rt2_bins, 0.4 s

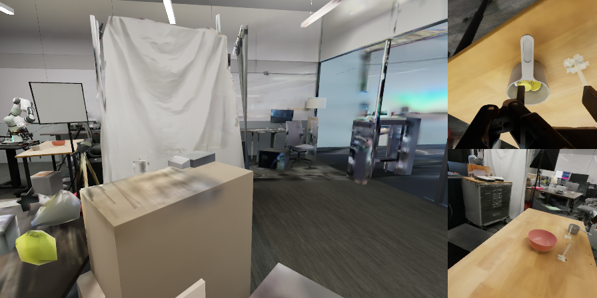R 485 -380 138, 43 -14 -89, 24 97 -3, 63. Camera 2899 -3476 615, 7 98 -20, 100 -7 0

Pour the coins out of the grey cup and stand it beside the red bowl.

0 130 117 117 129 129 132 52
